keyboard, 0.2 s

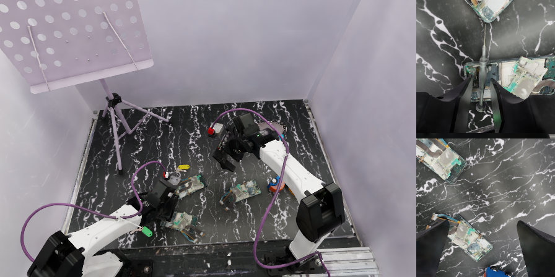R 51 802 456, -56 78 28, 42 -3 91, 92. L -181 938 284, 16 90 40, 94 -2 -33, 27. Camera 974, -2 83 56, 100 3 0

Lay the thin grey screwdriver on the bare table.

L> a1 f4 s1 k1 j1 x2
